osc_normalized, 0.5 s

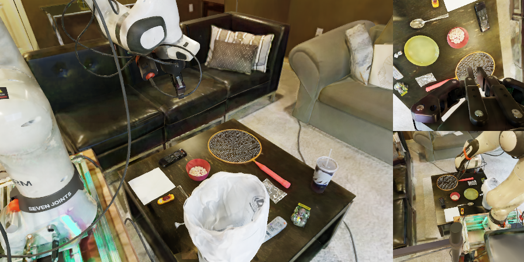R 428 198 495, 21 16 -97, 21 96 20, 9. Camera 87 -491 899, 41 70 -59, 86 -52 -2

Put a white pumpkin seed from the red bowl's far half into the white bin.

[0.099, 0.042, -0.364, 0.005, -0.001, -0.118, 0.78]
